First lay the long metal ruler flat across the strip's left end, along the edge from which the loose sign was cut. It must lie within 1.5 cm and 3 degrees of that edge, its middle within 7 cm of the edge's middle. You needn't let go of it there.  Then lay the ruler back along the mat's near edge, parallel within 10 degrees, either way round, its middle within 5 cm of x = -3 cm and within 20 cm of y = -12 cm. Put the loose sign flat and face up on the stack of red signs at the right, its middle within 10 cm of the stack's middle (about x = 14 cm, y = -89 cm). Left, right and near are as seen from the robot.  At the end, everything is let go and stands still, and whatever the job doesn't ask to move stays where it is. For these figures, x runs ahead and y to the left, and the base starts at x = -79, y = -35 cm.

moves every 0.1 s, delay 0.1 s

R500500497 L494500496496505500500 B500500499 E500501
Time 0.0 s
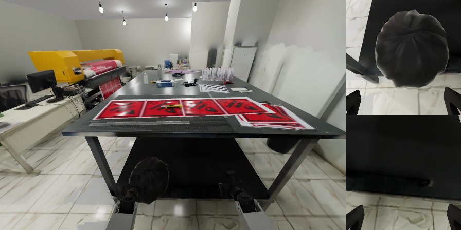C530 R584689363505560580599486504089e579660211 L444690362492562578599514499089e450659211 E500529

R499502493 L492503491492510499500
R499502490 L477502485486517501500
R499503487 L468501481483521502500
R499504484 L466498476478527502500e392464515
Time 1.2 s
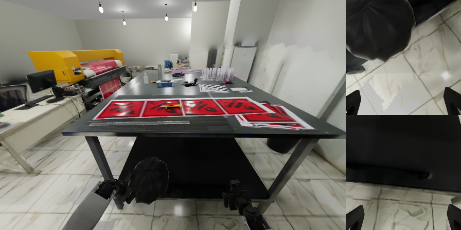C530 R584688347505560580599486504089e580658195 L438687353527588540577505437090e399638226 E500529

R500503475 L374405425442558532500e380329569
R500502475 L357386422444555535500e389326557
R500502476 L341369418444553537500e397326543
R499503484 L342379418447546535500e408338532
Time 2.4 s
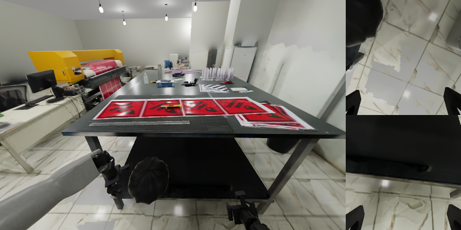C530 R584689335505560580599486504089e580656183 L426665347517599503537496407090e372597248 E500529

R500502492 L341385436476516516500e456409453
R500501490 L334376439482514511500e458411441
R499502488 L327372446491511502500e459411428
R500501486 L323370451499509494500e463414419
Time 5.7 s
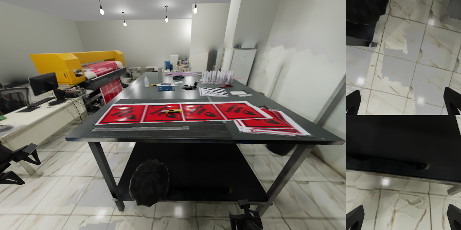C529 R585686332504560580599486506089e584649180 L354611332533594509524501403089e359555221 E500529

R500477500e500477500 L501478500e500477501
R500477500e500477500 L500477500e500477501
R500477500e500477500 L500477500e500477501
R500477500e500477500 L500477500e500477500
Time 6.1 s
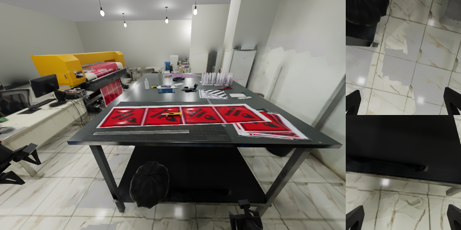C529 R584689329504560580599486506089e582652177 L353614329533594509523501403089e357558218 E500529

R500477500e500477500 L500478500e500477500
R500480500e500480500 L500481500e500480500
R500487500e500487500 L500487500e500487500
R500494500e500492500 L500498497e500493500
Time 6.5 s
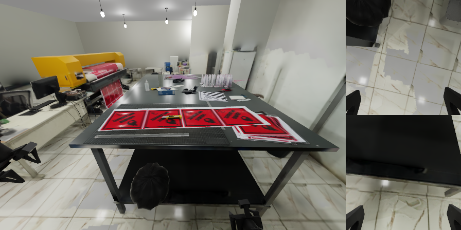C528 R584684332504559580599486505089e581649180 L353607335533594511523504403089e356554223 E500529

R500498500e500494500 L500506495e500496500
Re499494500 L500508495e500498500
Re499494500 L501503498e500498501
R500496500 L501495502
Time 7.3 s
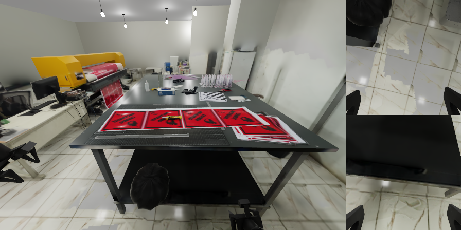C528 R584685332504560580599486505089e581649180 L353610334534594509523501403089e356554223 E500529

L500498500
L500496501
L500497500
hold
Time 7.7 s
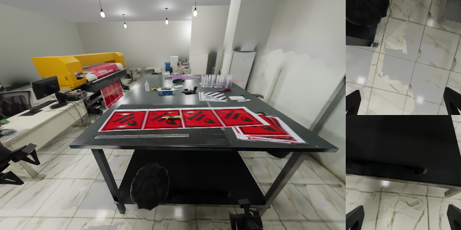C528 R584685332504560580599486505089e581649180 L353611333534594508523501403089e357554223 E500529

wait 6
B504496498
B507493497
B510489496
B512486495
R500498501 B513485495
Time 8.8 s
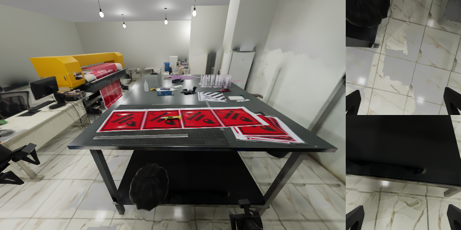C529 R583685325505560580599486504089e579649173 L353611330534594508522501402089e355555219 E500529

R500498501 B513485495
R500498501 B513485495
R500498500 B513485495
R500498500 B514485496
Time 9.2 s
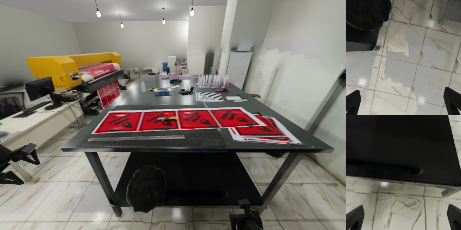C529 R585685325505560580599486503089e580649173 L354611330534594508521501402089e356554219 E500529

R500498500 B514485496
R500497500 B514485495
R500498500 B513485495
R500498500 B513485495
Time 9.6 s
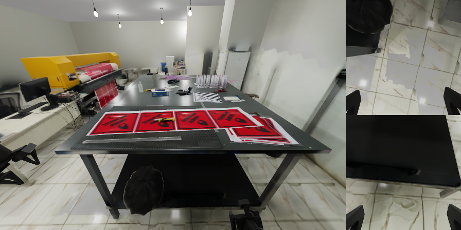C529 R583689328505560580599486504089e579653176 L352615332534594508522501402089e355558221 E500529

R500498500 B513485495
R500498500 B513485495
R500498500 B513485495
R500498500 B513485495
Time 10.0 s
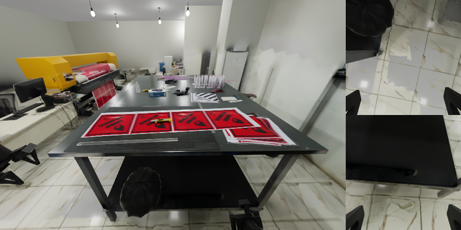C529 R581687326505560580599486504089e577651174 L350613329534594508522501402089e353556218 E500529

R500498500 B513485495
R500498500 B514485495
R500498500 B514485495
R500498500 B514485495
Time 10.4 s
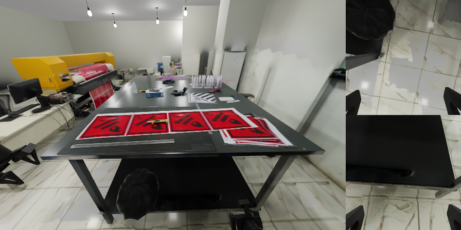C529 R585687326506560580599486503089e580650174 L355612332534594508521501402089e356556221 E500529

R500498500 B514485495
R500498500 B513485496
R500498500 B513485496
R500498500 B513485495
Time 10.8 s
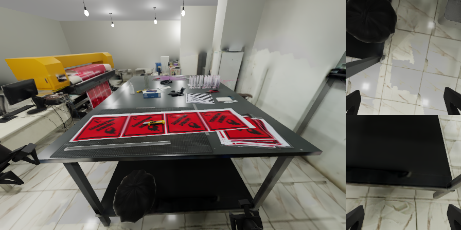C529 R586684329505560580599486504089e582648177 L356610333534594508522501402089e358553222 E500529

R500498500 B513485495
R500498500 B513485495
R500498500 B513485495
R500498500 B514485495
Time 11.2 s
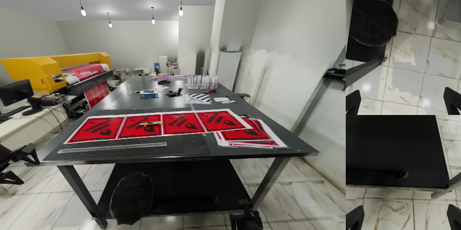C530 R585690328505560580599486504089e580654176 L354616332534594508522501402089e356559222 E500529

R500498500 B514485495
R500498500 B514485495
R500498500 B514485496
R500498500 B513485496
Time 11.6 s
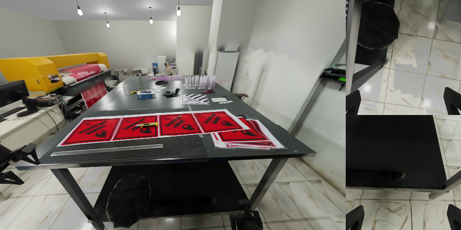C530 R583688327505560580599486504089e579651175 L352613330534594508522501403089e355557219 E500529

R500498500 B513485495
R500498500 B513485495
R500498500 B513485495
R500498500 B513485495
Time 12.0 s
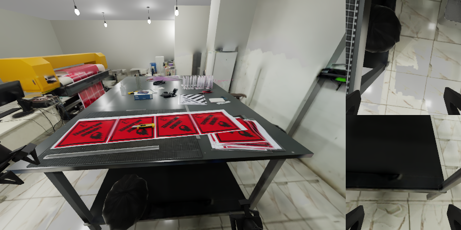C529 R583684328505560580599486504089e580648176 L352610330534594508523501403089e355553219 E500529

R500498500 B514485495
R500498500 B514485495
R500498500 B514485495
R500498500 B513485495
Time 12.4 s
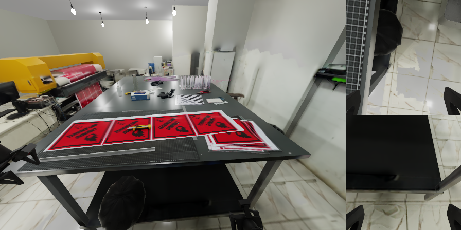C530 R587688326505560580599486504089e583651174 L356613329534594508522501402089e359557218 E500529

B513485495
B513485495
R500498500 B513485495
R500498500 B514485496
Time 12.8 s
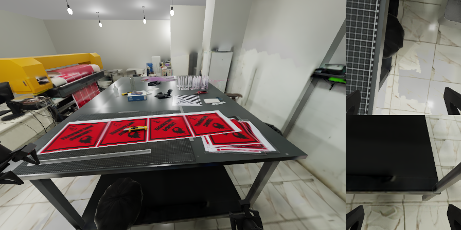C529 R583688328505560580599486504089e580652176 L353614332534594508522501402089e355557221 E500529

R500498500 B514485496
B514485495
B514485495
R500498500 B513485495
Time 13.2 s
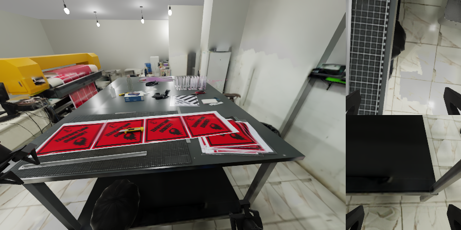C529 R582686329505560580599486503089e577650177 L351612334534594508521501402089e353555223 E500529

R500498500 B513485495
R500498500 B513485495
B513485495
B514485496
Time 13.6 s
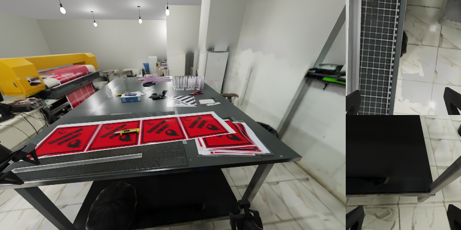C529 R589687331505560580599486504089e584651179 L358613335534594508522501402089e360556224 E500529

R500498500 B514485496
R500498500 B514485495
R500498500 B513485495
R500498500 B513485495
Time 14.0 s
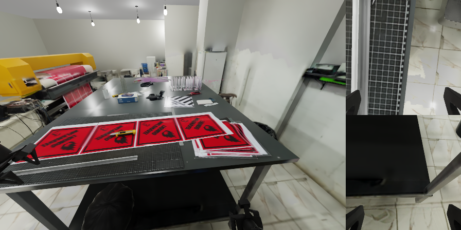C530 R584689327505560580599486504089e580652175 L354614331534594508522501402089e356558220 E500529

B513485495
R500498500 B514485495
R500498500 B514485495
R500498500 B514485495
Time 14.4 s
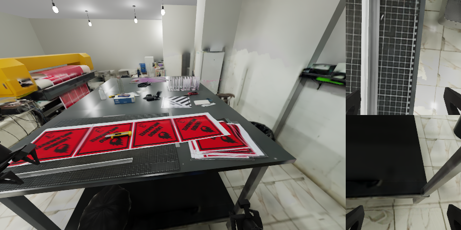C529 R586687327505560580599486504089e582651175 L356613331534594508522501402089e358556220 E500529

B513485495
R500498500 B513485495
R500498500 B513485496
B514485496
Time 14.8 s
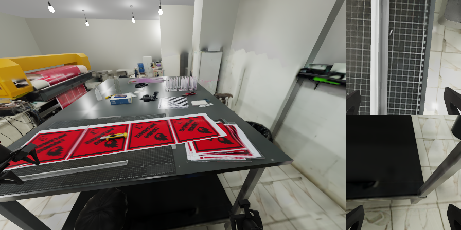C529 R585688330505560580599486504089e582652178 L355614333534594508522501403089e357557222 E500529

B514485495
R500498500 B514485495
R500498500 B514485495
B513485495
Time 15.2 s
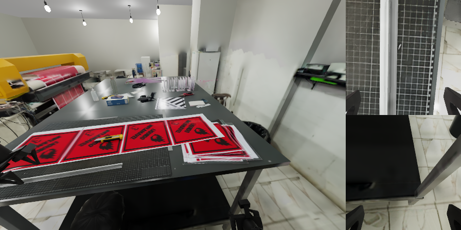C529 R582687325506560580599486503089e577651173 L351613330534594508521501402089e353556219 E500529

B513485495
R500498501 B510489497
R500498500 B507493498
R500498500 B504496499
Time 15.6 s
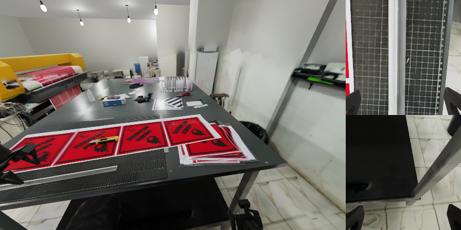C529 R579687326505560580599486505089e575651174 L348613328534594509523501403089e351556218 E500529

hold
R500498500
R500498500
R500498500 E620566
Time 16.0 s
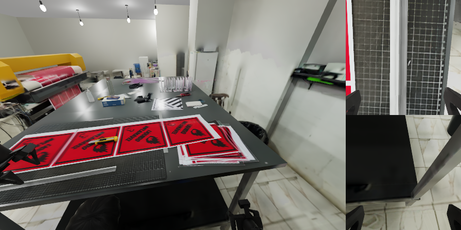C529 R578687326504560580599486505089e575651174 L348613328534594509523501403089e351556218 E506532

R500498500 E620566
E582523
R500498500 E523497
R500498500
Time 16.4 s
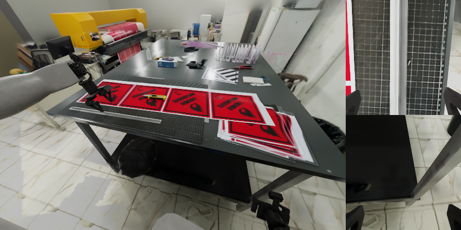C543 R620683289537560571592486463089e554647151 L411609386534594494480501402089e368552284 E524543

R500498500
R500498500 L502505501499500496479
R500498500 L504512502498501491479
R500498500 L506519503497501486460
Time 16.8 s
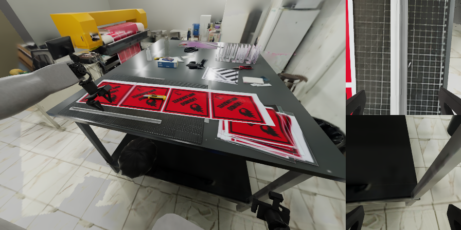C543 R620683289537560571592486463089e554647151 L412610386540591493480502402066e368553285 E524542

R500498500 L507525502496501484471
R500498500 L507523501496501487469
R500498500 L505519501497500491486
L504516501499500496494
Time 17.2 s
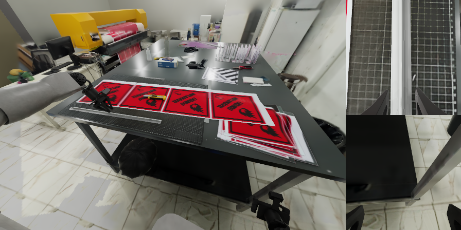C543 R620683289537560571592486463089e554647151 L413618387555583488479500402025e370556287 E524542

R500498500 L504514501
R500498500 L503512500
R500498500 L501510499
L500507499
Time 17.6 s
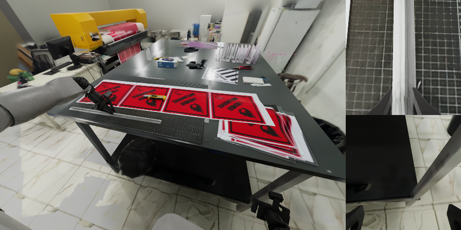C543 R620683289537560571592486463089e554647151 L415623387557581489479501402021e370558288 E524542

L500503499
hold
R500498500
R500498500
R500498500 L500500500500500500490
L500500500500500500490
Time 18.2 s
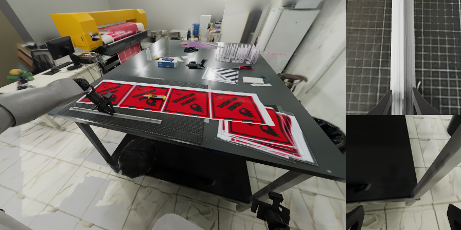C543 R620683289537560571592486463089e554647151 L415624387557581488479501402017e371558288 E524542

R500498500 L501499500500500500495
R500498500
R500498500
R500498500
R500498501 L500498500500500500489
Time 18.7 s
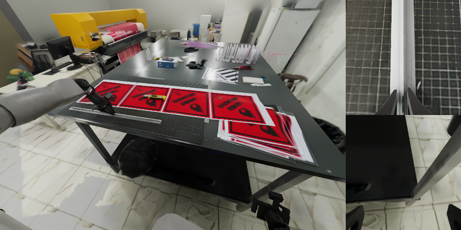C543 R620683289537560571592486463089e554647151 L415624387557581488479501402011e371558288 E524542

L500498500500500500489
R500498500
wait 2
R500498500
R500498500
hold
R500498500
hold
R500498500
R500498500
R500498500
R500498500
R500498500
hold
R500498500
R500498500
R500498500 L500488500
R500498500 L500478500
R500498500 L500467507500497500499
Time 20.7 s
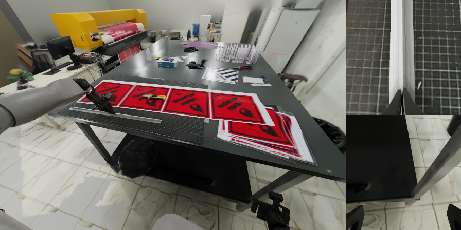C543 R620683289537560571592486463089e554647151 L415624386557581487479499402003e371558288 E524542

R500498500 L501457515501493499499
R500498500 L502462522503484498499
R500498500 L501475522502478499499
R500498500 L499484522501475500499
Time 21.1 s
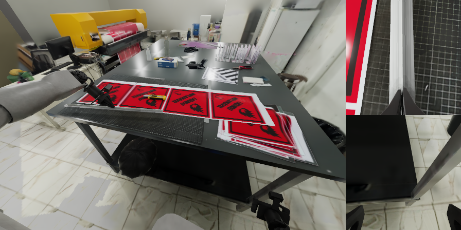C543 R620683289537560571592486463089e554647151 L417614392558581497494500400003e370557288 E524542

L501487522501476499499
R500498500 L503487524501476499499
R500498500 L502486524501476499499
R500498500 L502486526501476499499
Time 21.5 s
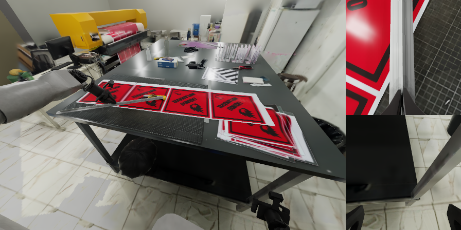C543 R620683289537560571592486463089e554647151 L417613403554582519534500406003e369555286 E524542

L503485526501476498499
L504486526502476499499
R500498500 L506487525501477499499
L508490530501477498499
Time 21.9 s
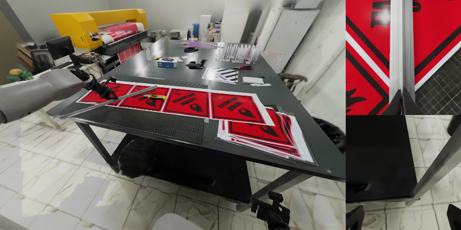C543 R620683289537560571592486463089e554647151 L416612412542582537565501424003e370556288 E524542

R500498500 L510491536502477498499
L512494538501477498499
R500498500 L511497539501477498499
L511498540501477498499
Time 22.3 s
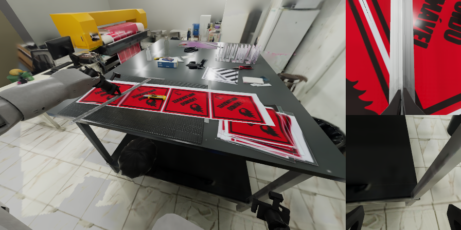C543 R620683289537560571592486463089e554647151 L417613425528582550586502448003e374560293 E524542

L512499539501478498499
R500498501 L512500532501482498499
L511501525501485498499
R500498500 L507506515501492498499
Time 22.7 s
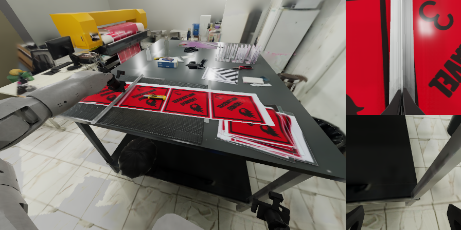C543 R620683289537560571592486463089e554647151 L420616439512582557597502476003e383568303 E524542

L504509509501498498499
R500498500 L498503505
R500498500 L497496503
R500498500 L498490503
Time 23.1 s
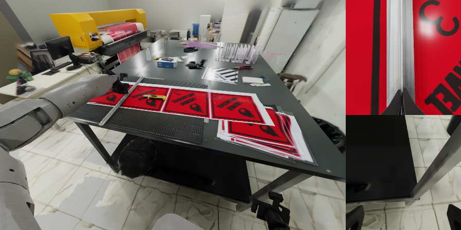C543 R620683289537560571592486463089e554647151 L422621441511582556598500480003e387572306 E524542

R500498500 L499488504
R500498500 L499488504
L499488504
R500498500 L499490503
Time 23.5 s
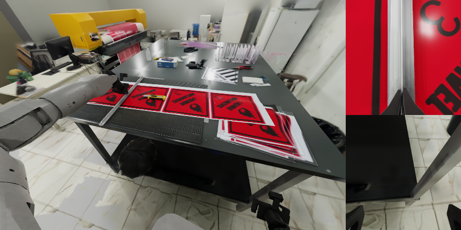C543 R620683289537560571592486463089e554647151 L422620441511582557598500480003e387572306 E524542

R500498500 L499493502
R500498500 L498495501
L499497500
R500498500 L499497500
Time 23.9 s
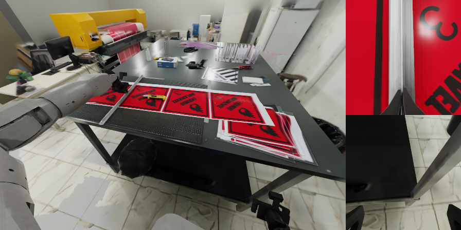C543 R620683289537560571592486463089e554647151 L421619442511581557598500481003e387571306 E524542

R500498500 L500497500
hold
R500498500
R500498500
L498502500
R500498500 L495504499
R500498500 L494507499
L493509498
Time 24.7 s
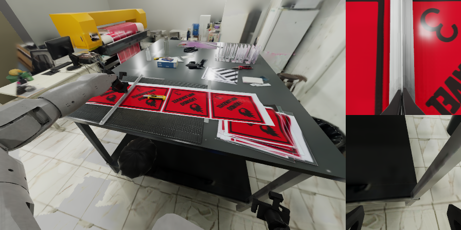C543 R620683289537560571592486463089e554647151 L421619442512581558598500481003e387571306 E524542

R500498500 L494510498
L496511499
R500498500 L498511499e499494501
R500498500 L499509499e500493501
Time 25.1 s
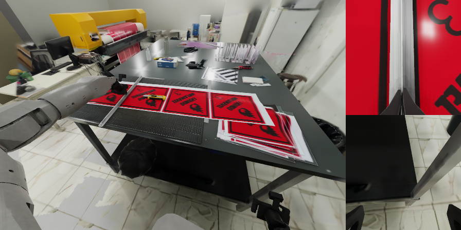C543 R620683289537560571592486463089e554647151 L419624442511581558598501481003e386571305 E524542

R500498500
R500498500 L500502499
L500503499
L500503499
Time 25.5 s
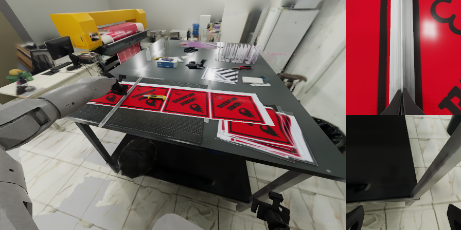C543 R620683289537560571592486463089e554647151 L419624442511580558598501481003e386570305 E524542

L501502499
R500498500
R500498500
R500498500
hold
R500498500
R500498500
R500498500
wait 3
R500498500
L500488500
R500498500 L500477500
L502467493500505500499
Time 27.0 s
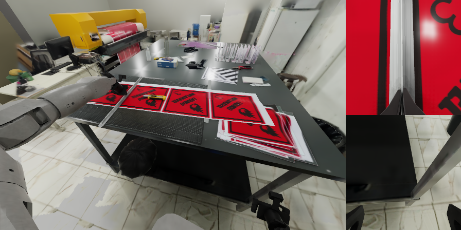C543 R620683289537560571592486463089e554647151 L419623441511581557598501481003e385569305 E524542

L504458486500509500499
R500498500 L501462480502515500499
L500471476503521500499
R500498500 L500480471502523501499
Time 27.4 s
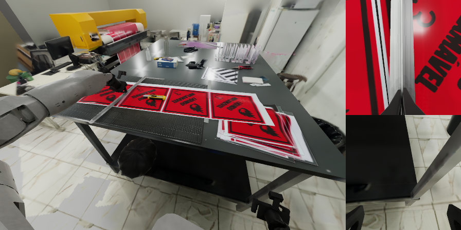C543 R620683289537560571592486463089e554647151 L423613433525581553591499459003e380564300 E524542

R500498500 L501485468502523501499
R500498500 L506484468502524500499
L506482469503525500499
L505484469503524500499
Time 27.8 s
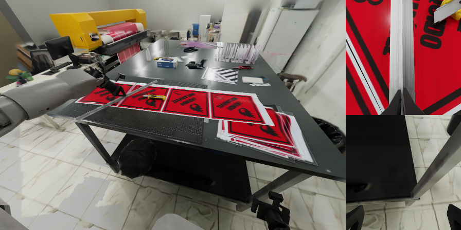C543 R620683289537560571592486463089e554647151 L426612418541582540570499429003e373559292 E524542

L506487467502524500499
L506490467501524500499
L507492468502524500499
R500498500 L507495467502524500499
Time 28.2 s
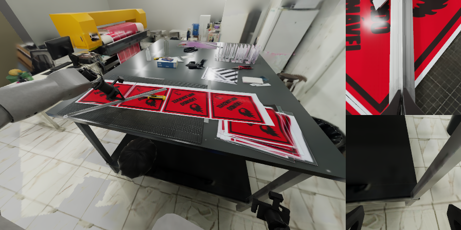C543 R620683289537560571592486463089e554647151 L429611405552581526545500411003e370556288 E524542

L508497466501525500499
R500498500 L507498466501525500499
L508499467501524500499
L508500467501524500499
